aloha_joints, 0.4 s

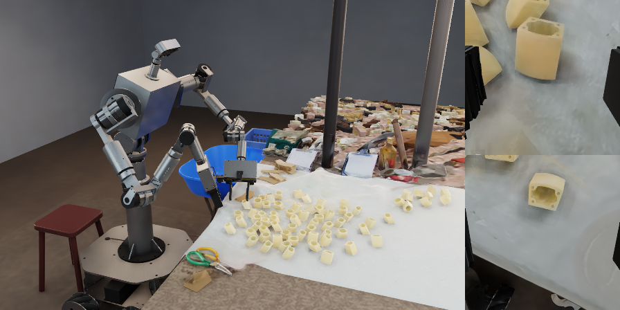R joints 149 -65 -71 -109 33 127 -5, 413 -323 145, 31 16 -94, 46 -89 0, 72. L joints 7 90 -28 -63 -48 42 -4, 434 -138 75, 19 -71 -67, -96 -26 0, 61. Camera 967 -1676 858, -32 88 -34, 94 34 0
[0.126, 1.571, -0.492, -1.107, -0.841, 0.738, -0.067, 0.84, 2.600, -1.136, -1.239, -1.903, 0.576, 2.220, -0.080, 1.00]

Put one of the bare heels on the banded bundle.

[0.063, 1.732, -0.446, -0.763, -0.992, 0.596, 0.115, 0.83, 2.600, -1.136, -1.239, -1.903, 0.577, 2.219, -0.080, 1.00]
